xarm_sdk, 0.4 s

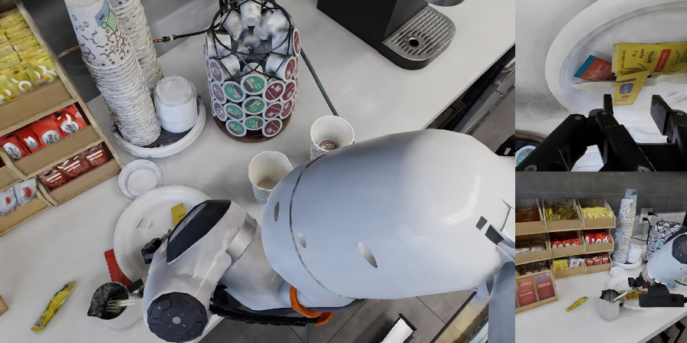R 579 190 50, 53 -24 -81, 41 91 0, 42. Camera 294 238 805, 35 -29 -89, -65 -76 0
arm.set_servo_cartesian([578.7, 190.0, 49.6, 179.7, 35.7, 155.7])
arm.set_gripper_position(410)

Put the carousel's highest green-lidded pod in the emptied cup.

arm.set_servo_cartesian([573.6, 163.3, 165.4, 180.0, 36.9, 155.3])
arm.set_gripper_position(598)
